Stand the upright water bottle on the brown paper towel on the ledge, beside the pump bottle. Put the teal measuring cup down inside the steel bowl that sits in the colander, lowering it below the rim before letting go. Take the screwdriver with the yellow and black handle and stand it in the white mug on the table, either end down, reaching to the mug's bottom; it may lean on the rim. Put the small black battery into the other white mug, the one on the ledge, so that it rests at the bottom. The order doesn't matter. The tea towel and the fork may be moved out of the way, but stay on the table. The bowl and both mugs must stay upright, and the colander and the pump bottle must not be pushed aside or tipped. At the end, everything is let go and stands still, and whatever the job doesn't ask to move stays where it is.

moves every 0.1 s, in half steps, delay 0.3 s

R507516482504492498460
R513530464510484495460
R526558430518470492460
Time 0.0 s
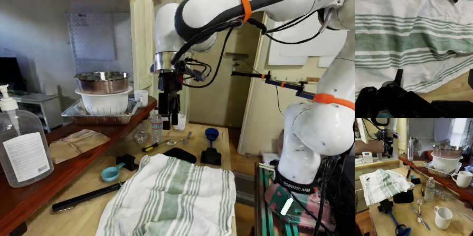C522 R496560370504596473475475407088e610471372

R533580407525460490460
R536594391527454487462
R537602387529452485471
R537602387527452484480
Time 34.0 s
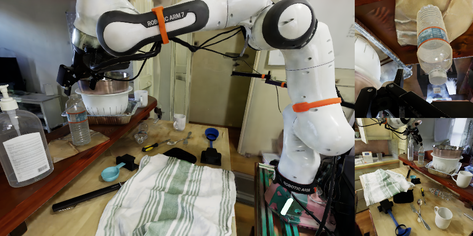C522 R419543398461589522453502412088e564485380

R585646515486498485500
R580642511486496488500
R576638510486496488500
R575636512486496488500
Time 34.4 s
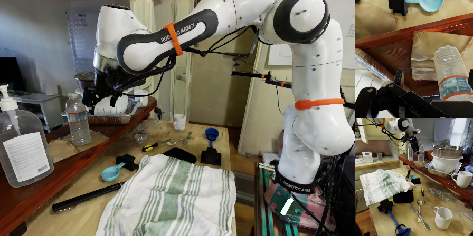C522 R434565402472594519451503413088e570482381

R573634513486498488500
R569634512486498488500
R552626511488498492500
R536618507488498495500
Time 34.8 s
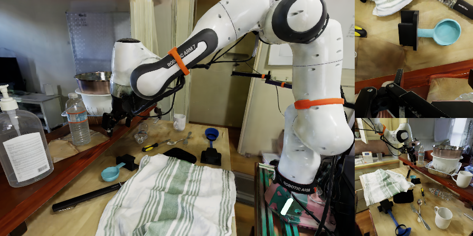C522 R449589405482597514450503414088e569482383

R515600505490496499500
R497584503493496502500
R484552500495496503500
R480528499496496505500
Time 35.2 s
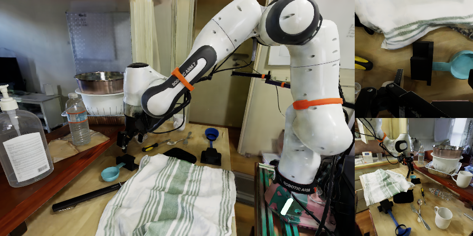C522 R457605407487598512449504414088e567483384

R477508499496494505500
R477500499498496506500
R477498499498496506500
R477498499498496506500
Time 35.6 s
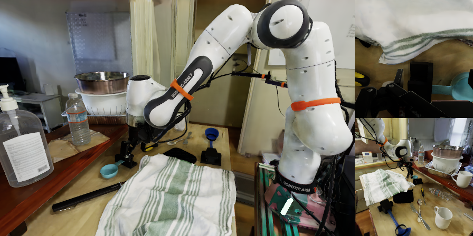C522 R458612407488599511449503414088e564485385

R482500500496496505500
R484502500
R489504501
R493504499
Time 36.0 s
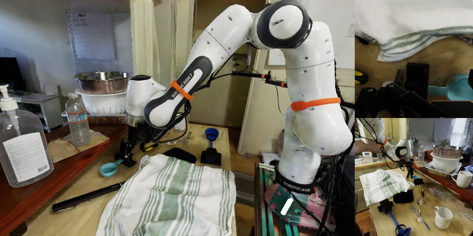C522 R456611407486598510450502413088e564485386

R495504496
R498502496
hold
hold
